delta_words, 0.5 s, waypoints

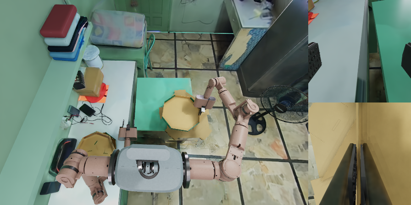R 382 1150 445, -6 94 -35, -99 0 17, 3. L -233 1233 400, -8 37 92, 99 16 2, 81. Camera 1345, 0 90 43, 100 0 0

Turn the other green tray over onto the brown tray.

R right 0 tipaway 0 close 3 L right 31 down 8 away 9 cw 4 tipright 6 open 1
